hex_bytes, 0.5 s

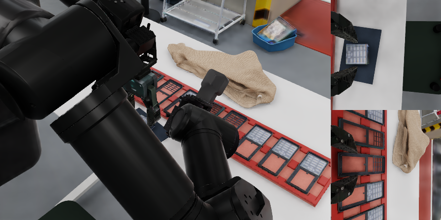R 153 741 736, 46 71 53, 76 0 -65, 54. L -67 732 766, 0 100 0, -78 0 63, 59. Camera 763, 0 67 74, 100 0 0

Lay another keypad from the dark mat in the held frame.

8877E06E995469A5959537FA8067F78008008005F3
